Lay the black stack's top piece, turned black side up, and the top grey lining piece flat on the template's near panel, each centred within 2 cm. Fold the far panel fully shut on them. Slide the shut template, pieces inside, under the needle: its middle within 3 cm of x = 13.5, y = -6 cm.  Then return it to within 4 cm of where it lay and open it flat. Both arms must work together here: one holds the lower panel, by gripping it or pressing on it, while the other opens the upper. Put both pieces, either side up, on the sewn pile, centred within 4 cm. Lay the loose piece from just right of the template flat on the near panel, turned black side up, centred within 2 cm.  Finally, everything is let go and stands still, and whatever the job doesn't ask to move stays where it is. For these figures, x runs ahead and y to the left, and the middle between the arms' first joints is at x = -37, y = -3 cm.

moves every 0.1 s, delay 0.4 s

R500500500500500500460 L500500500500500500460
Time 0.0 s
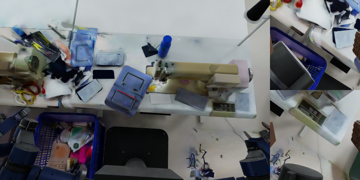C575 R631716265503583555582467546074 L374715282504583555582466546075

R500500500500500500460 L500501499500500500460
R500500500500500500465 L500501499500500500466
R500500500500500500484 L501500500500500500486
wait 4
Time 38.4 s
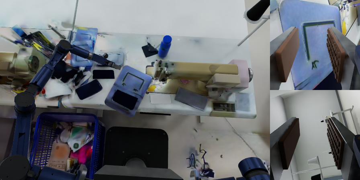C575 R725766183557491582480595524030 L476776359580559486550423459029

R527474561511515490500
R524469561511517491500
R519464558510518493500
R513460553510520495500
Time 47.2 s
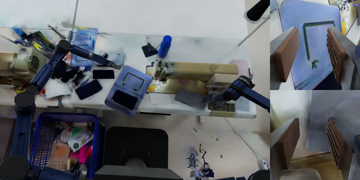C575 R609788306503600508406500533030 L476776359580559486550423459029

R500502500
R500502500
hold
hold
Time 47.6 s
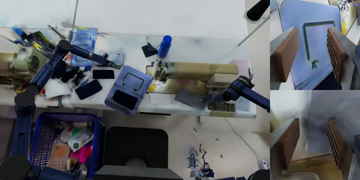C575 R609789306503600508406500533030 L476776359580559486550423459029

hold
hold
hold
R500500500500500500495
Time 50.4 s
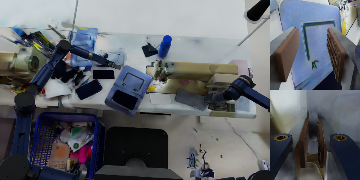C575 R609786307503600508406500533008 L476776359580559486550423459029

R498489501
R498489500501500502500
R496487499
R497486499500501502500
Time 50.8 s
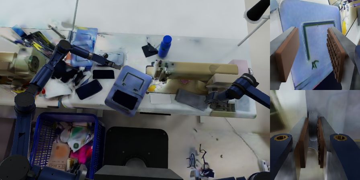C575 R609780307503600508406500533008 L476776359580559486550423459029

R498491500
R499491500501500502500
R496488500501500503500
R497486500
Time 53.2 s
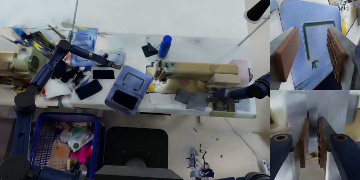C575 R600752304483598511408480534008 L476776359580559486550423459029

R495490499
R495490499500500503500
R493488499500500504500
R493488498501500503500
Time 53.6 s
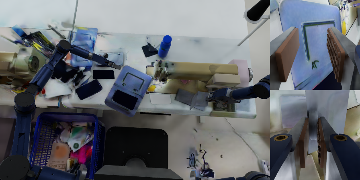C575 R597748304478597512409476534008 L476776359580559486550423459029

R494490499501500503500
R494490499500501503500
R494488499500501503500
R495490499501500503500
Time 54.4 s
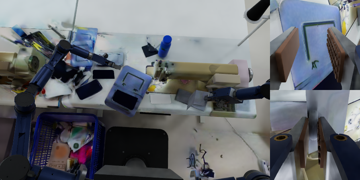C575 R592739302470594513412467535008 L476776359580559486550423459029

hold
hold
R499501501
R496503503500501499500
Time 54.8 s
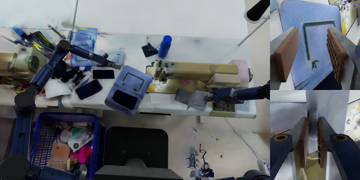C575 R592738302469594513413466535008 L476776359580559486550423459029

R491504506501502498500
R486506509502503497500
R481507512503503497500
R475507514504503498500
R469507515505504498500
R464506515506504498500
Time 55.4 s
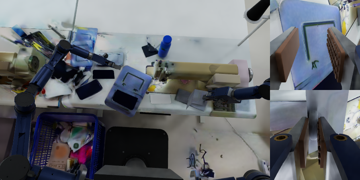C575 R589739304471594515413467537008 L476776359580559486550423459029

R458505513507503500500
R453504511507502501500
R449503509507501503500
R444501506508501504500
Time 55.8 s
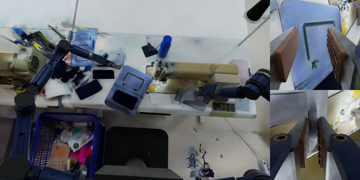C575 R579742311476594524415468541008 L476776359580559486550423459029

R442500500507501505500
R440499495506499507500
R441498491506498508500
R443498486505498508500
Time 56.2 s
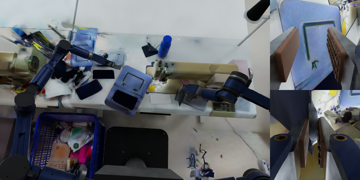C575 R559743316474590535418460542008 L476776359580559486550423459029

R446498483503497508500
R451498481502497507500
R459498481501497506500
R467499483501497506500
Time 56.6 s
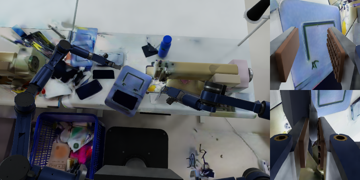C575 R534742315465583543424448538008 L476776359580559486550423459029

R477500487501498504500
R486500492
R494500496
hold
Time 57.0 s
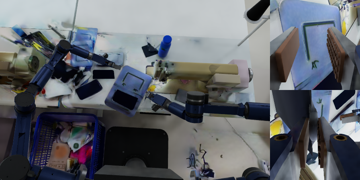C575 R515741307455577544429439534008 L476776359580559486550423459029

hold
hold
hold
R496499502499499501500
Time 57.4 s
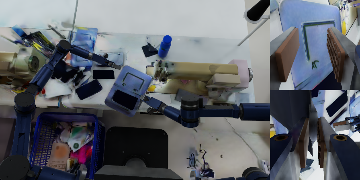C575 R510742304452576544430437532008 L476776359580559486550423459029

R485499507499499503500
R470500514499498505500
R456501518499497506500
R446501522498497507500
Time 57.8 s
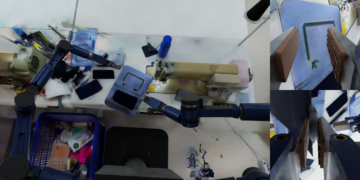C575 R510741304452576544430437532008 L476776359580559486550423459029

R439501523499496507500
R436501524499496508500
R436502522500497509500
R440502520500498509500
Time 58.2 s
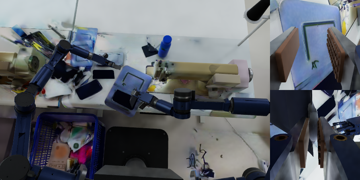C575 R495741311444572541434432531008 L476776359580559486550423459029

R446502516501498508500
R455502513501498507500
R467502508501499505500
R481501505
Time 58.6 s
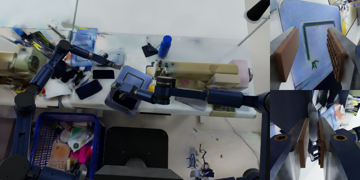C575 R469740322434565538442424528008 L476776359580559486550423459029

R492500501
R498500500
hold
hold
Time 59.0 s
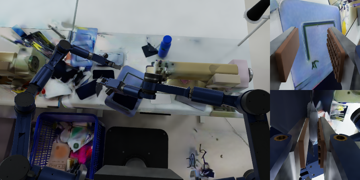C575 R452741327428558537448419526008 L476776359580559486550423459029

hold
hold
R504504497
R509507495
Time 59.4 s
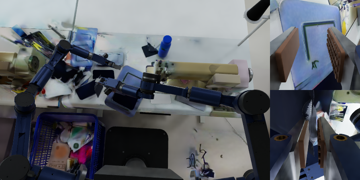C575 R451741327428558538448418526008 L476776359580559486550423459029

R507505497
R507505498
R509507496
R507505497
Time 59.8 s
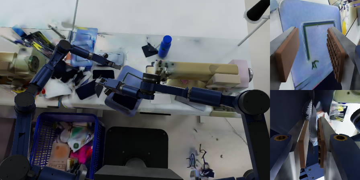C575 R452742326428558537448418526008 L476776359580559486550423459029

R507505497
R509506495
R507505497
R507505497
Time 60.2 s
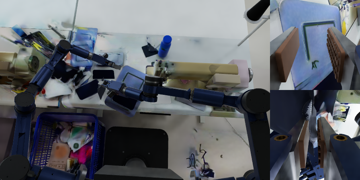C575 R455744325428558537448418526008 L476776359580559486550423459029

R510507496
R507506498
R507506497
R509508496499500499500
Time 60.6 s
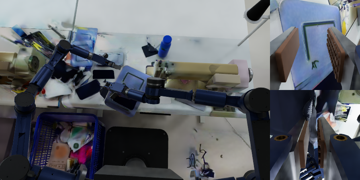C575 R457746323427557537449418526008 L476776359580559486550423459029

R507505497
R507506497
R509508496500500499500
R506506497
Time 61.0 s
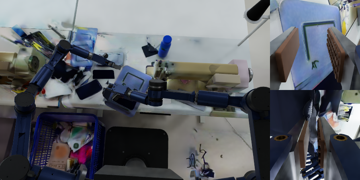C575 R461749322427558537448418526008 L476776359580559486550423459029

R506506497
R509508496499500499500
R507506497
R506506497
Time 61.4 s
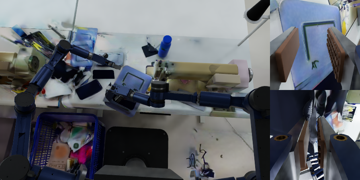C575 R464751320428559537447419526008 L476776359580559486550423459029

R509508496499500499500
R507506497
R506506497500500499500
R508508496500500498500
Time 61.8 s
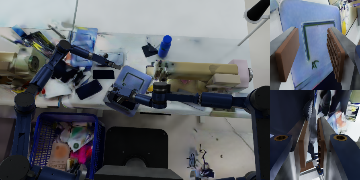C575 R466754319429560536446420527008 L476776359580559486550423459029

R506505497
R507505497
R509508496499500499500
R507506497
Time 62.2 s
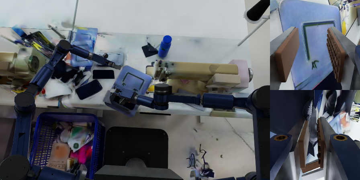C575 R470757317430561536445421527008 L476776359580559486550423459029

R506506497
R508508496499500499500
R507506497
R507506497
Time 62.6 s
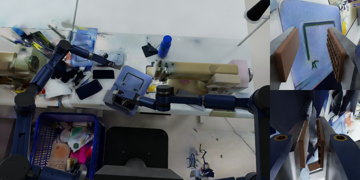C575 R473759316431563535444422528008 L476776359580559486550423459029

R509508496500500499500
R506506497
R506506497499500499500
R509508496
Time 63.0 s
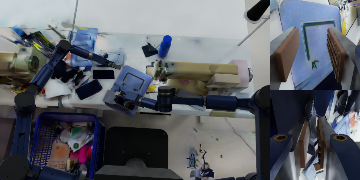C575 R475762314431564535443423529008 L476776359580559486550423459029

R507505497500500499500
R507506497500500498500
R508508496
R506506497
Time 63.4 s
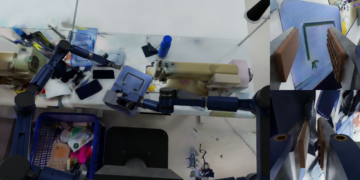C575 R478765313432565534442424529008 L476776359580559486550423459029

R507506497499500499500
R509508496
R506506497
R507506497499500499500
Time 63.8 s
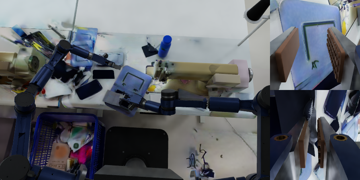C575 R481768311433566534441425529008 L476776359580559486550423459029

R509508495
R506506497
R506506497499500498500
R509508496
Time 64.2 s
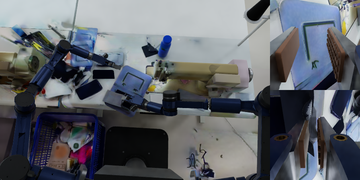C575 R484770310434567533440426530008 L476776359580559486550423459029

R506505497
R507506497
R509508496499500499500
R507506497
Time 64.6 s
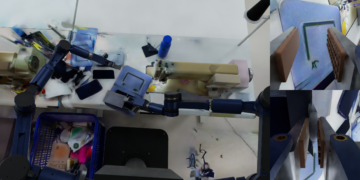C575 R487773308435569533438427530008 L476776359580559486550423459029

R506506497499501499500
R509509496
R507506497
R507506497499500498500
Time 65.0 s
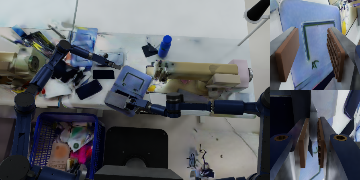C575 R490776307436569532437428530008 L476776359580559486550423459029

R509508495
R506506496
R507507497
R509508496499501499506
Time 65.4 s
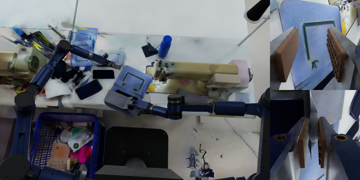C575 R493778305437571531436429531009 L476776359580559486550423459029

R507506497
R506506497499500499500
R509508496
R507506497
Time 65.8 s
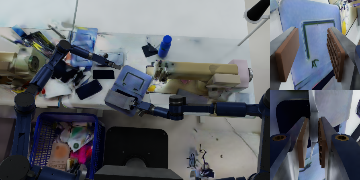C575 R496781304438572531435430531010 L476776359580559486550423459029

R507506497499500499500
R508508496499500498506
R506505497500501499514
R502501499500500500512
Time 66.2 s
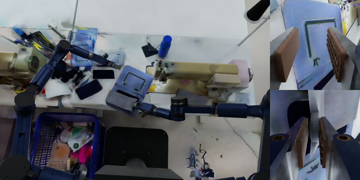C575 R499784303439573531435431532011 L476776359580559486550423459029

R500500500500500500509
hold
hold
hold
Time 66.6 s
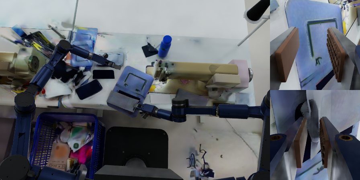C575 R501786301440574530434433533017 L476776359580559486550423459029

hold
hold
R505498498
R509497495
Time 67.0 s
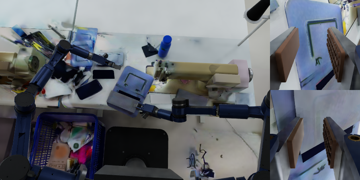C575 R502786301440574530434433533021 L476776359580559486550423459029

R507498497
R506495498
R506490497
R506487498500500500506
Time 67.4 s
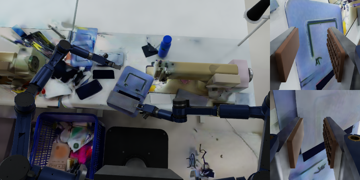C575 R503785300440574530434433533021 L476776359580559486550423459029

R505487499500500500506
R505487499500500500507
R505487498500500500505
R505487499500500500506
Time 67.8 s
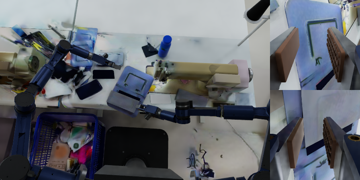C575 R505783299440574530434433533021 L476776359580559486550423459029

R504488499
R503493500
R501498500
hold
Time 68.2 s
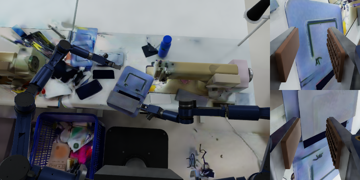C575 R507777298440574530434433534028 L476776359580559486550423459029

hold
R501502498
R502507494501501498500
R503513489502502497500
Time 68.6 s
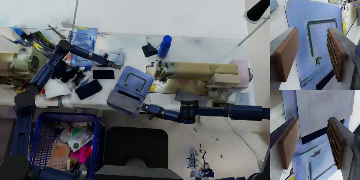C575 R508775298440574530434433533030 L476776359580559486550423459029

R501514485503502498500
R500512485504502499500
R497507487505503500500
R494502489504503502500
R493498492504502503500
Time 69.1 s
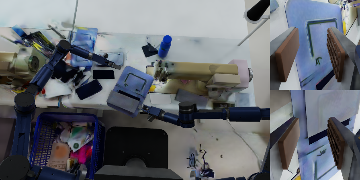C575 R510779296443575534433434534030 L476776359580559486550423459029

R495498495503502502500
R497499497
hold
hold
